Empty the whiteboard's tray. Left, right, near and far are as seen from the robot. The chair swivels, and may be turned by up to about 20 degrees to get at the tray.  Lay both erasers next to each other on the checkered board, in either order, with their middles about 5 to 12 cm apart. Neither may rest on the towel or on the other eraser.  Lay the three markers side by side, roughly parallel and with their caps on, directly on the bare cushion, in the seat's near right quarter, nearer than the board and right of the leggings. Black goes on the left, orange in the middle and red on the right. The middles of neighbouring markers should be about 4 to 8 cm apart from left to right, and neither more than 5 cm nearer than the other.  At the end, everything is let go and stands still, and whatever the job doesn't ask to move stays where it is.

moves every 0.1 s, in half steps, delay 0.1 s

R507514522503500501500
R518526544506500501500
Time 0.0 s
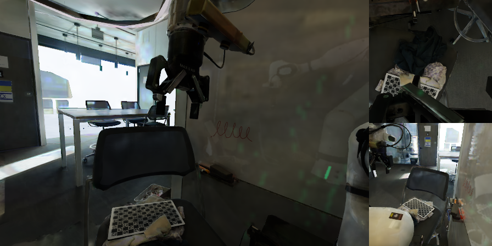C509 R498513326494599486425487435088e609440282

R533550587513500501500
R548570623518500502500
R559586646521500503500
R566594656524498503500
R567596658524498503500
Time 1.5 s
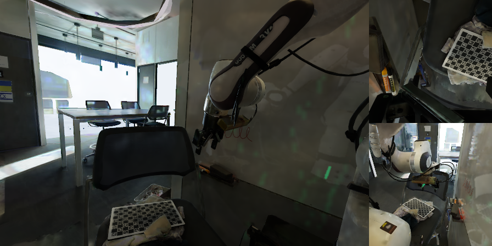C509 R525556396489597522423506436088e592435298

R515518543506496498500
R508502526
R504494519
R507492517
R507494514
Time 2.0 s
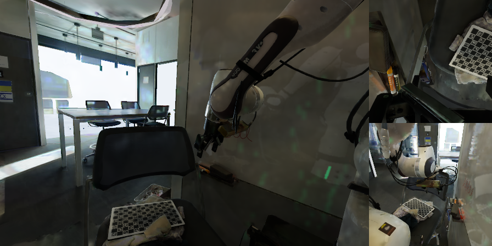C509 R527560401489597524424507436088e588435304

R509496513
R507498510
R503500505
hold
hold
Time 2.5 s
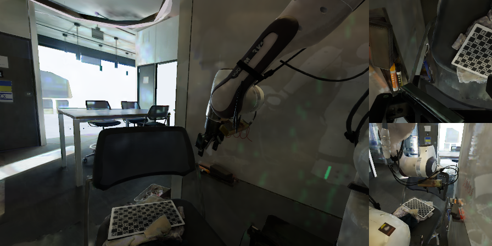C509 R528559403489596525424509435088e588435305

hold
R504522517499500496500
R508542533499498491500
R515572558495496486500
R519596577493496483500
R519612589494494480488
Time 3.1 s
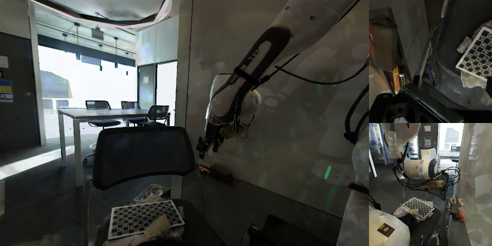C509 R530564407493597524426512433088e584436311

R521620597493492478488
R517622600493492478470
R516622601493492478480
R503608600495494482462
R495594598495494486472
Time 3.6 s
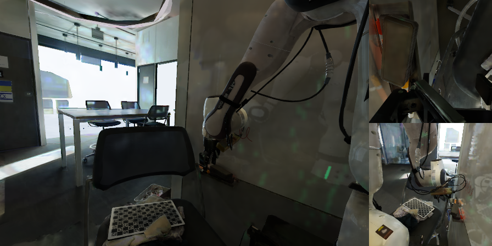C509 R536584422505598520432518429060e572443334

R481568586499496491462
R474544571498498494472
R471526556499500496472
R469512543499500498482
R470506530496500498492
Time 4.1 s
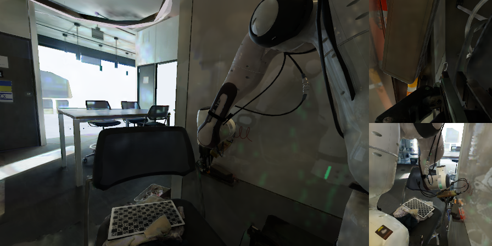C509 R533596437509597520434521428012e564454348

R469502521
R460500520
R451500521
R442502525496504501500
R433502529497504502500
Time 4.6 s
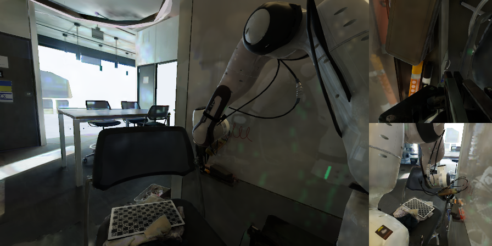C509 R530596443511597521436523427007e562457351

R422502534497504502500
R417502535495504503500
R418502532495506503500
R420504528495506503500
R432504518497504502500
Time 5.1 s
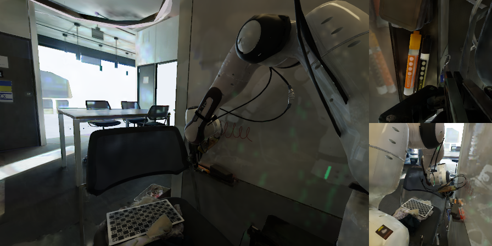C509 R520596450511597521436523427007e559462355

R444504510496504501500
R460504501494506502500
R471504493494506502500
R477502487494506502500
R480502485494506502500
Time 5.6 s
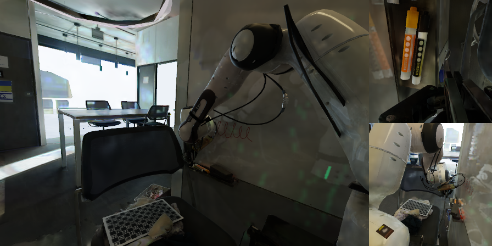C509 R515596454510597522436523427007e556466357

R480500482494506502500
R480500482494506502500
R481500484494506502500
R488500489
R494500495
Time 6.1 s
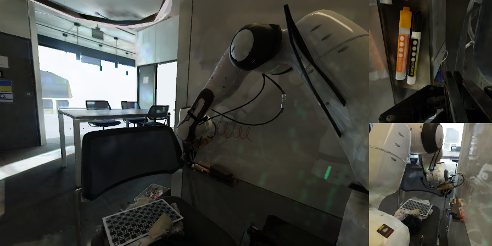C509 R513596452510598519435521427007e555466357

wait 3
R513486491
R526472482
R556448462500502500500
R586422441501506502500
R608418431501514502500
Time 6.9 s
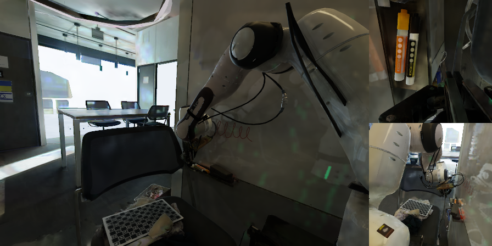C509 R514595451510598518433520428007e556464355

R620422427501520504500
R618436429502524506506
R611450431501526509506
R608462435504526509522
R610468437504526509517
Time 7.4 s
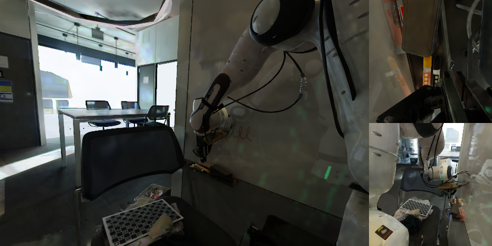C509 R533584443512598516424520438014e565452347

R607486444504520509532
R600500448505514507523
R582510456505508507535
R563512464503502505525
R537504472505498504518
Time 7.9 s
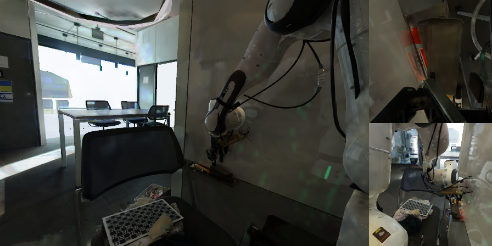C509 R550585437512598515417518447054e571448342

R521494481505496504508
R511488485505496504500
R511484488504494502500
R511484488504496502500
R511484488504496502500
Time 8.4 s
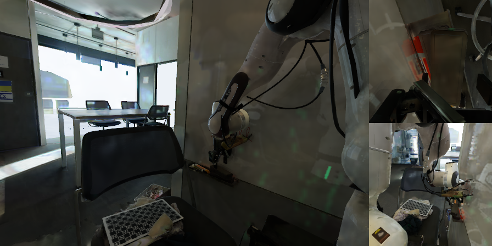C509 R553587436511598515416517448068e572447342

R511486488504496502500
R509490492
R505494494
hold
hold
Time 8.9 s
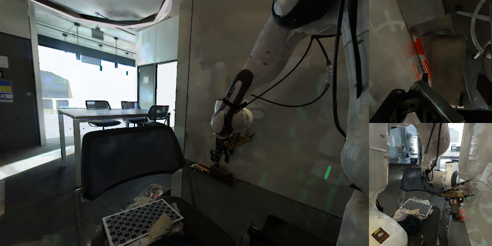C509 R554585434509598516417517447068e574445339

R501504504
R501504504
R501504504
R501504504
R499504506
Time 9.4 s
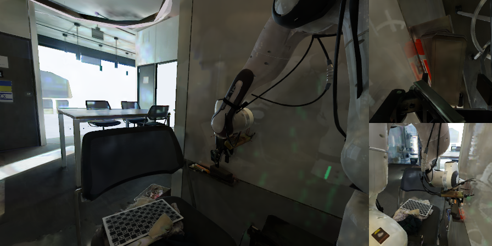C509 R554585433510598517417517447068e574445339

R499504506
R499504506
R499504506
R501522509502502496500
R502538513504504492500
R501536512503504493500
R496540512
R495536513
R495530513
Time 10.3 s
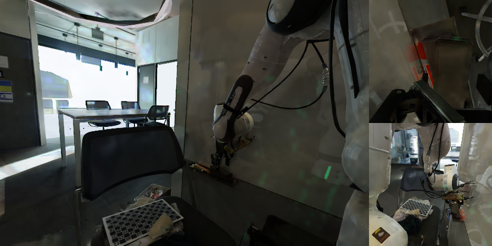C509 R556590434512598518418520447068e572448342

R496526512
R495524511
R495522511
R494516509
R494514509
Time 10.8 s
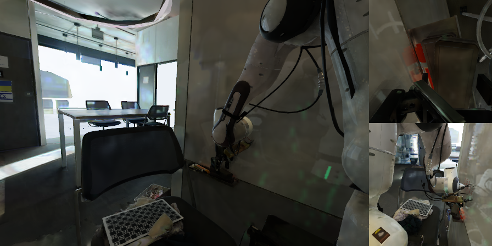C509 R556594435512598518418520447068e571450346

R494514509
R496514508
R496514508
R496510508
R495506506
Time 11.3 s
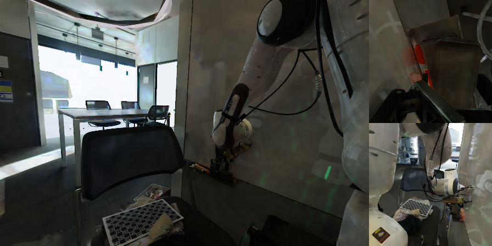C509 R556597436512598518418520447068e570451347

R495502506
R495502506
R493500505
R495502503
R496502501
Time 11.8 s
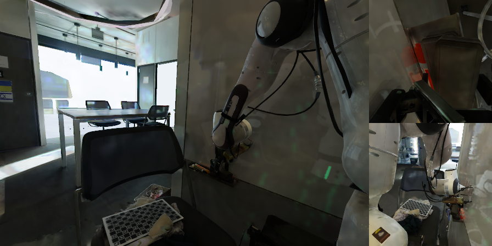C509 R556597436513598518417520448068e570452348

hold
hold
hold
R503498501500500500460
R502498499500500500460
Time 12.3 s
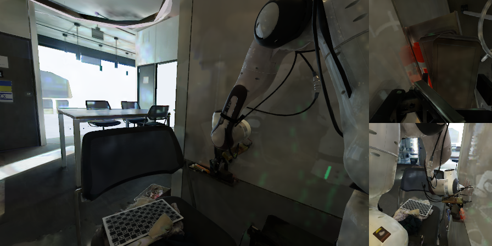C509 R555597437513597518417521448067e569452348

R502498499500500500460
R499500498500500500460
R499500498500500500460
R499500498500500500460
R499500498500500500460
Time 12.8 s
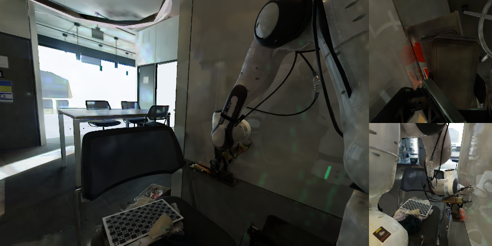C509 R556597437513597518417521448053e569452348

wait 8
R498476494
R492454488
R461434471
R434420453
R396440433
R371466418
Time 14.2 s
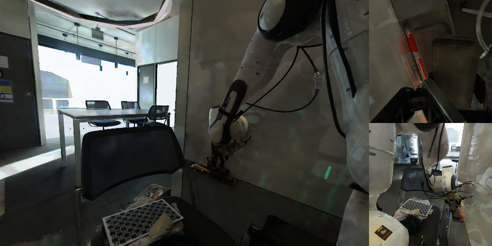C509 R549591435513597519417521448053e568450344

R360500416494500499490
R358522420494498499490
R362544437492498496490
R363560453491496494490
R363578470488496493490
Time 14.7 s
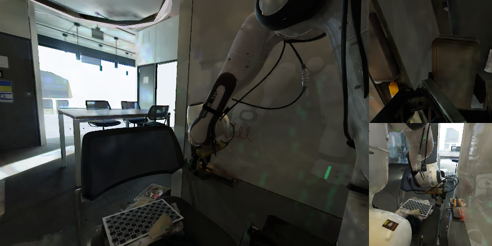C509 R521592421512598518418520446053e560450339

R360590480488494493490
R358598483485496493490
R355602483484496494490
R357604482485498496490
R359604482485498496490
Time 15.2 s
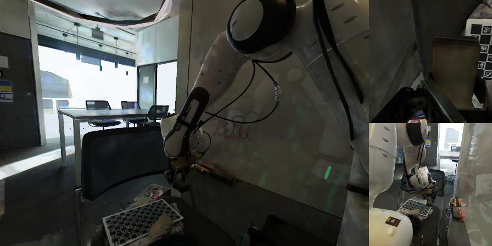C509 R497606414515598514422521441053e546462345

R386604486486500497490
R411604491487500499490
R442596496490502500490
R463590499490504500490
R474570498493504500490
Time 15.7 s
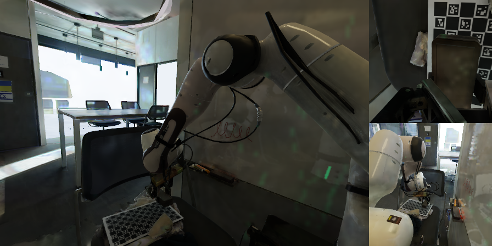C509 R480624412517598511424520438053e534478350

R476554497494504502490
R479536495494504502490
R479526495495504503490
R484516494495504503490
R485510493495504503490
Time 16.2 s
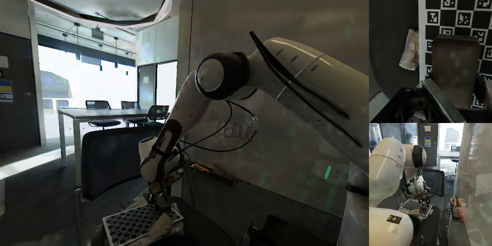C509 R479632412518598510425520437053e531486352

R488508493495504503490
R490506492495504503490
R490506492494504502490
R492506491494504502490
R493504493
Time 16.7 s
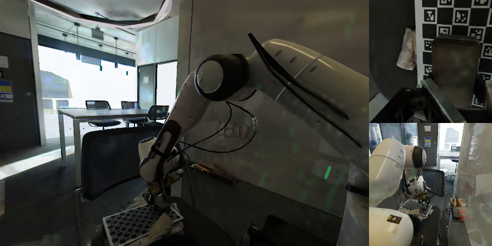C509 R478633412517598509423519439053e531487352

R497502495
hold
hold
R503498501
hold
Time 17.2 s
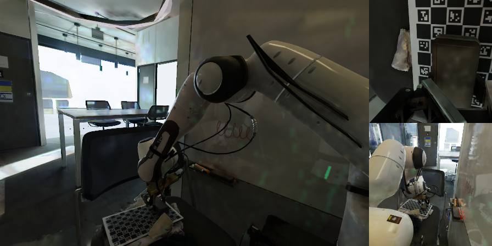C509 R476633412517598507423518439053e530488352

hold
hold
R503500501498500501523
R502498499498500501523
R502498499500500500523
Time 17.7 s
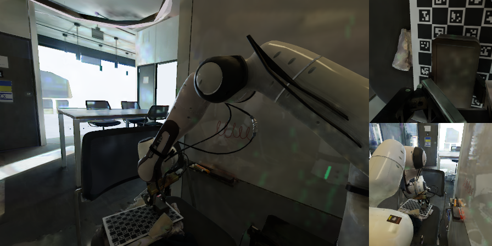C509 R477633412517598507423518438056e531488352

R502498499500500500517
R501474497500500500508
R502452499
R516412501503500501500
R531376503
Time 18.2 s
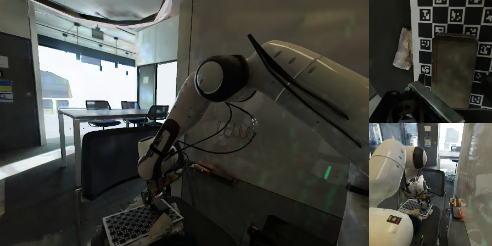C509 R476631412517598507423518438076e532486352

R579370509510498500500
R622378511514498500500
R657396514517496500495
R672408513520494501495
R673414512521492503482
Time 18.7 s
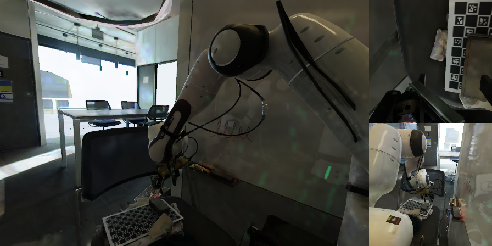C509 R489613418517598513423521440073e539470348

R668414508521492503486
R660412507522492504474
R654410506522492504484
R644412520521494505471
R637416530519496506480
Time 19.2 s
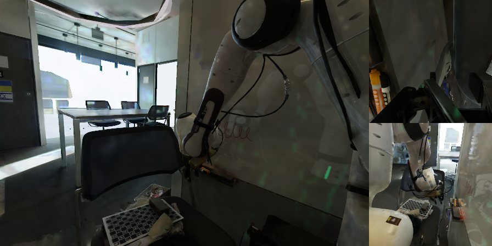C509 R520600426518595526426530440045e552456343

R606428559516498509473
R579440584510496508484
R548462595507494507475
R526482601506496505483
R502506581503496505485
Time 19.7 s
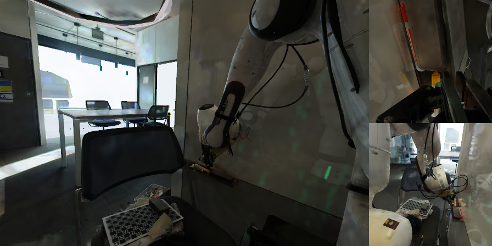C509 R540589440517593532426533442012e562451343

R489530561502496503491
R484534537
R484526523
R486514515
R486504512503498505500
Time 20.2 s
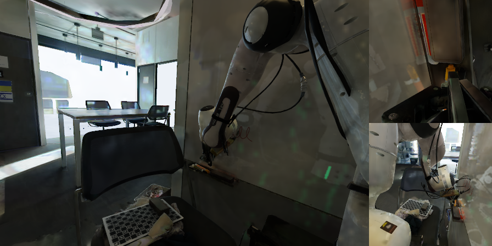C509 R541592448516593532426533441000e561455348

R491498508
R496498505
hold
hold
hold
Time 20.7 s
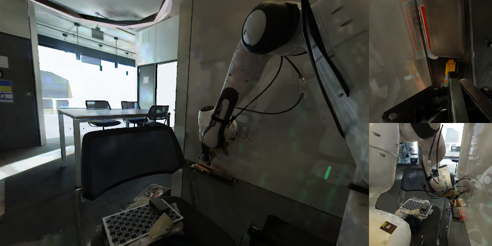C509 R540592450514593533426533441000e561456349

R499502496
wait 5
R502514503
R504530509
R505544518
R508552526
R516546520
R525536512
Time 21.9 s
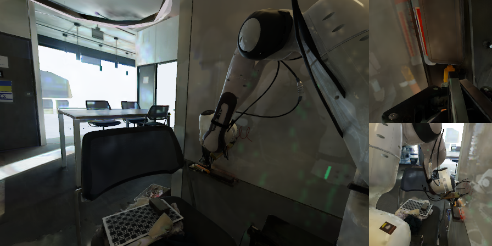C509 R541598450514593533426532441000e560458352

R534520496
R540506485
R547498473
R550494463
R549490459
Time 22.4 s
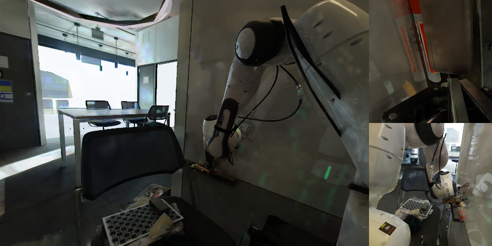C509 R546603449513594533425531442000e559461354

R547484456
R538480460
R528478464
R517478471
R510478479
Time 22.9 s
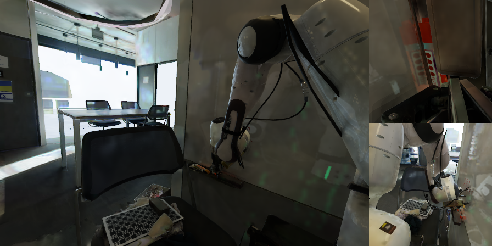C509 R553604444513594533426531441000e560459353

R506478484
R504480488
R505480489
R503484491
R503488493
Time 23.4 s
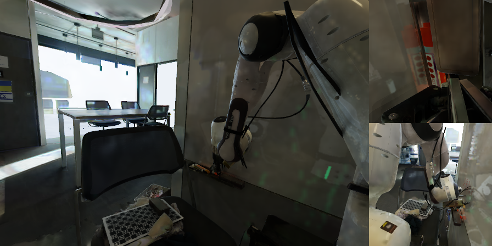C509 R554602443514593533426532440000e561458352

R501494494
hold
hold
hold
R502502503
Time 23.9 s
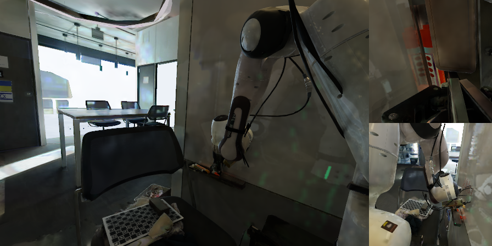C509 R554601442514593534426532441000e561456350

R502502503
R502502503
R502502503
R501502504
R501502504
R499502506
R499500506
R493476505
R488452501
R512450472495494496500
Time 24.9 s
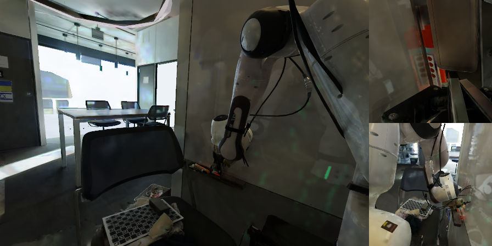C509 R555600442515593533426533441000e562456349

R534454440490490492500
R558468412486486490500
R575480393486484490500
R580484390486484490521
R578486391484484491521
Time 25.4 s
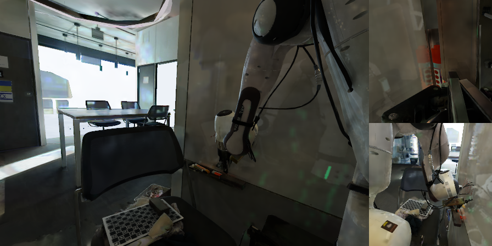C509 R563595434520594530431534437001e567450344

R561484405487484495539
R547484420489486495529
R525484444493490497540
R510486464496492501538
R498488479498494501529
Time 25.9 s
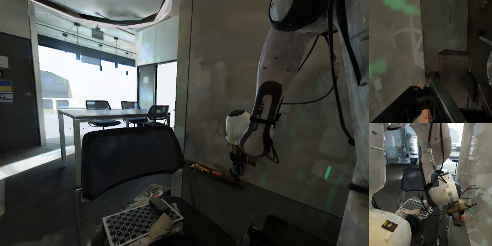C509 R574594421523594525436534431043e573445338

R497490485498494501520
R497492488498494501510
R499492488
R499492491
R500494493
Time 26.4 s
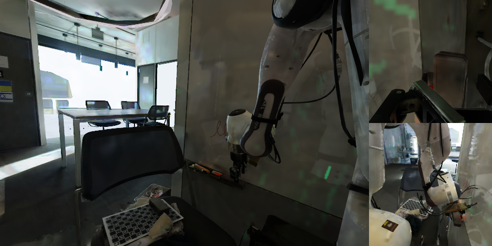C509 R574594419522594524437533430068e574444337

R499496496
hold
hold
hold
hold
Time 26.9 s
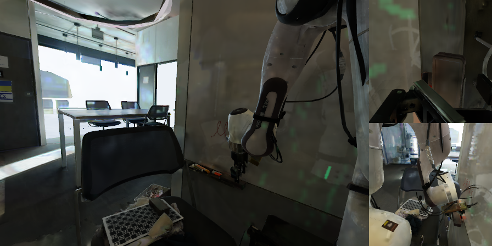C509 R574593418522595524438533429068e575444336

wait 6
R503518508502502499500
R505534511503504498500
R505534511
R504540517
R505542521
R503536522
R503536522
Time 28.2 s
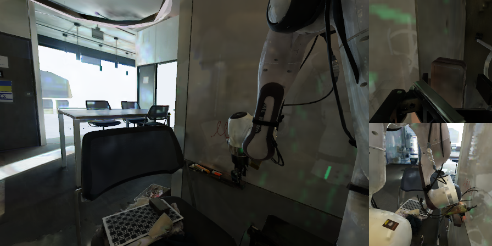C509 R575597418523594524437533429068e572446339

R502532521
R501530519
R501526516
R501524516
R501524516
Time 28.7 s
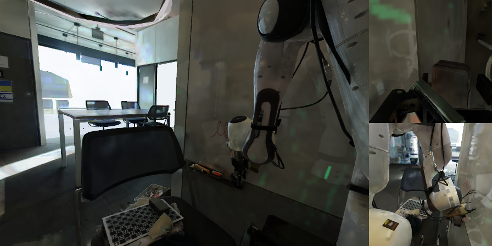C509 R576601420523594524437533430068e568449343

R500522514
R500522514
R499518513
R498516511
R497512509
